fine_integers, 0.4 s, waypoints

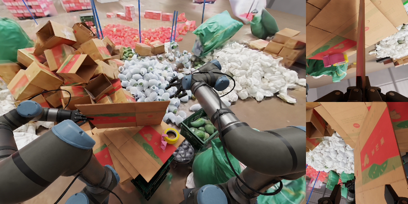R 530 -160 1084, -11 82 -56, -94 -27 -21, 66. L 440 328 974, 19 -85 -48, 97 8 25, 5. Camera -61 -24 1645, 68 -5 -73, -6 -100 1
52996,-16020,108423,-19009,12754,8052,6640,44019,32763,97389,15629,14607,-6406,490

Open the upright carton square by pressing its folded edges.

52987,-16014,108418,-19002,12767,8056,6598,41050,31872,97976,14284,17277,-6858,0
